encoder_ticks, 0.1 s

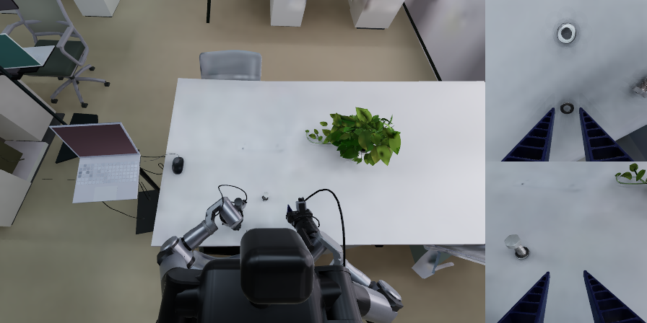R joints 7 -51 29 -133 9 48 -37, 365 -225 121, 81 13 -57, 16 -99 0, 46. L joints -32 24 -41 -101 32 98 76, 295 93 19, 4 -4 -100, -64 -77 1, 35. Camera 48 51 1256, 45 -2 -89, -2 -100 1
2127,1466,2383,537,2147,2596,1633,46,1680,2320,1582,904,2411,3165,2914,35

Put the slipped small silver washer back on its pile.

2127,1466,2383,537,2147,2596,1633,47,1671,2334,1559,909,2427,3147,2897,34
